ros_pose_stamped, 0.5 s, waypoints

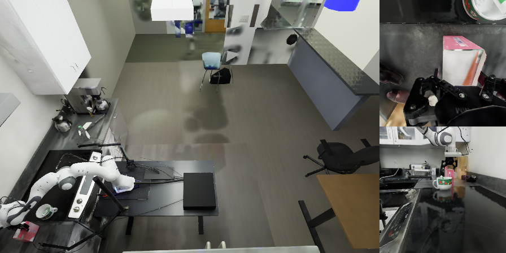R 673 448 122, 0 18 -98, -100 0 0, 89. Camera -718 854 1877, -1 -66 -75, -100 1 0
pose: {position: {x: 0.6729, y: 0.4481, z: 0.1221}, orientation: {x: -0.705, y: 0.704, z: 0.063, w: 0.062}}
gripper: {position: 0.0890}

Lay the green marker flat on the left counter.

pose: {position: {x: 0.6677, y: 0.4197, z: 0.1988}, orientation: {x: -0.723, y: 0.686, z: 0.060, w: 0.056}}
gripper: {position: 0.0831}
